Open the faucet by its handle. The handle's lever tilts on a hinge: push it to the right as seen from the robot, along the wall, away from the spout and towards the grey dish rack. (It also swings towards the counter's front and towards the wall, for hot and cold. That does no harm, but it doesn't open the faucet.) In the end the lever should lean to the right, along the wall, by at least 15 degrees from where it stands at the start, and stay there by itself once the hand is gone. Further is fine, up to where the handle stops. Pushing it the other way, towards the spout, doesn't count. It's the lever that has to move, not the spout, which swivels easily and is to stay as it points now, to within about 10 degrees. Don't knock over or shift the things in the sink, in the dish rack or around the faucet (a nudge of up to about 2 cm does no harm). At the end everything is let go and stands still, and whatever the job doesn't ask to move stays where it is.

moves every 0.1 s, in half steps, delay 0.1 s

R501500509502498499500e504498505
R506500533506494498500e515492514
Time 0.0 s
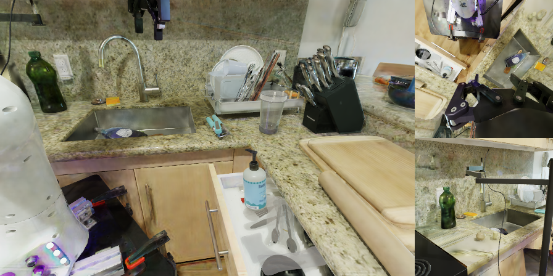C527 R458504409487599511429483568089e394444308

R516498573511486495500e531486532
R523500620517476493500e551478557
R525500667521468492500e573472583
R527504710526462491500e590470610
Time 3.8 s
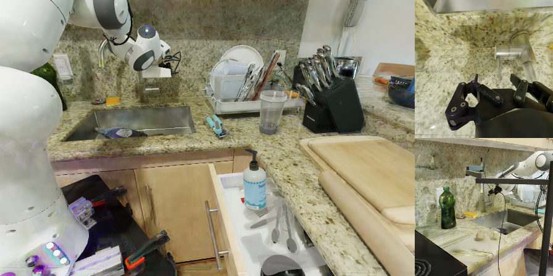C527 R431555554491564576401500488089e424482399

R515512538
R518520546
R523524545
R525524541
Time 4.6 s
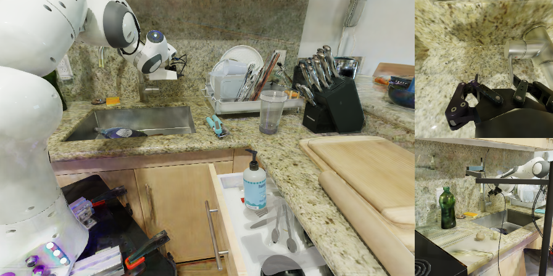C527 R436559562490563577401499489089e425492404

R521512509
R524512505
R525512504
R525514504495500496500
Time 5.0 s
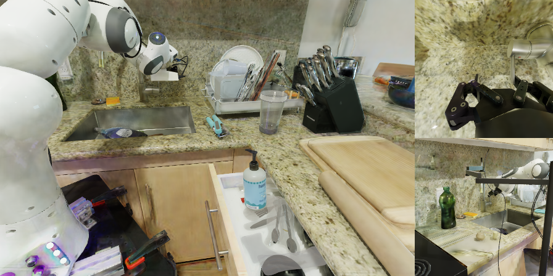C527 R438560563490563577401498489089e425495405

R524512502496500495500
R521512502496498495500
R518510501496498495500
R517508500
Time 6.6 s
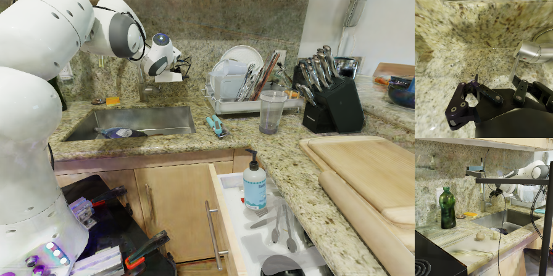C527 R442563564491564576401500488089e427498406

hold
R496498501
R489462478
R483426456
R481394422
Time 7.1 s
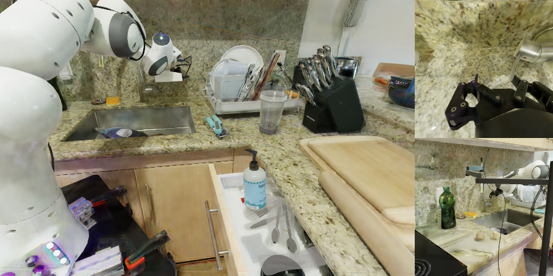C527 R442561564492564577401501489089e427496405

R479376389
R479408396495500504500
R478450412494498502500
R476488433493496500500
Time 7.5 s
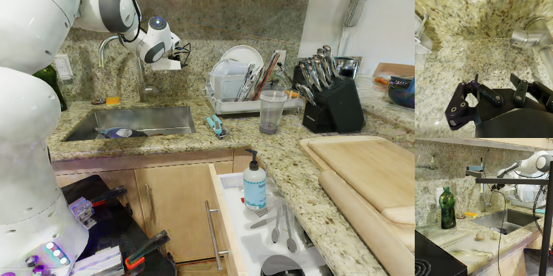C527 R443545557493562578400500490089e427482399

R475510452494496499500
R477512465
R480506472
R482504476
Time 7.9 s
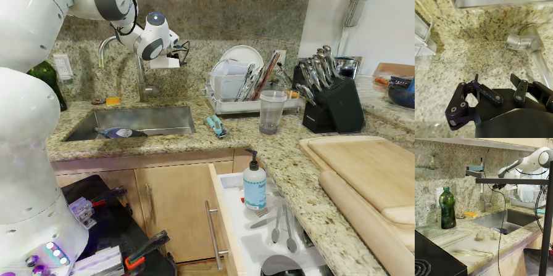C527 R442544553493564577400500490089e427477396

R488506479
R494508485
R497510492
R499508498
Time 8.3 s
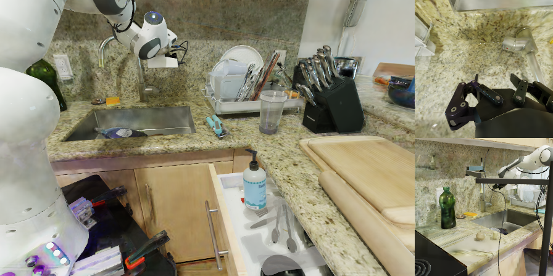C527 R440544550492564576401500489089e427474394

R500504503
R501502504
R502500506
R502500506
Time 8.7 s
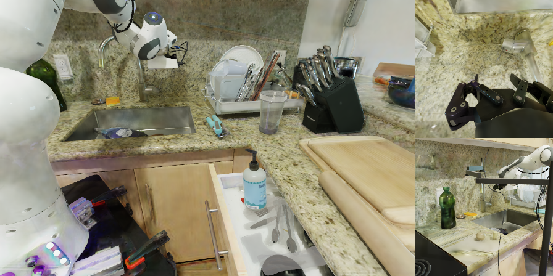C527 R440545549492565576401501489089e427474393

R500500507
R500500507
R500500507
R500500507
R500500507
R500500507
R499500506
R499502506
R501504504
R500504503
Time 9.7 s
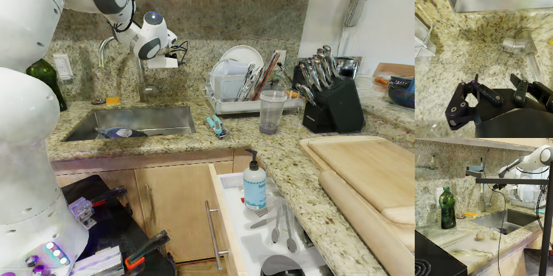C527 R440544550492564576401501489089e427474394

hold
hold
hold
hold
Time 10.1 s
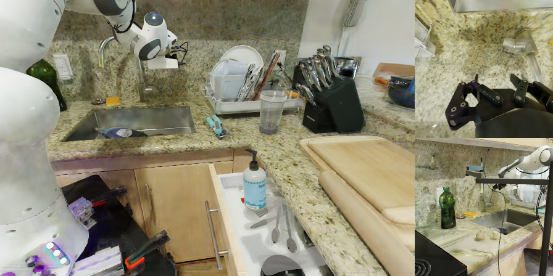C527 R440545550492564576401500489089e427474394

hold
hold
hold
hold
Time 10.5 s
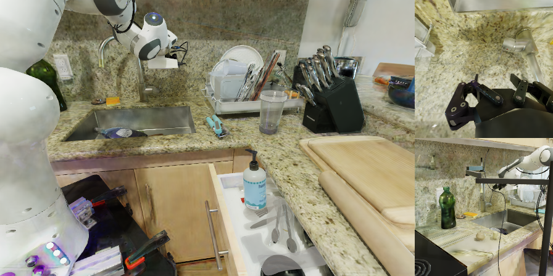C527 R440545550492564576401500489089e427474394

done
